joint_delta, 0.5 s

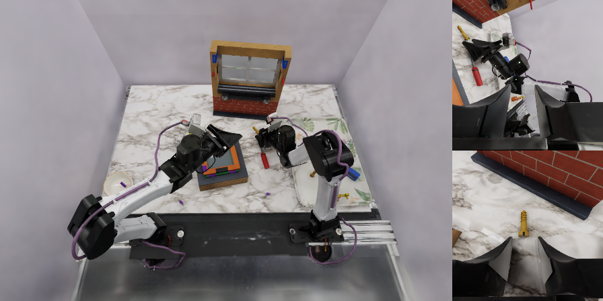R joints 17 117 43 55 -11 -3, 449 -135 19, 83 46 -33, 48 -88 -2, 41. L joints -44 66 40 20 -2 -71, 272 5 264, 74 -66 -12, -14 -32 94, 40. Camera -167 47 949, 50 -1 -87, -2 -100 0

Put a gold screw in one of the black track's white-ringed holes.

R502507517493499500501 L500500500500500500501
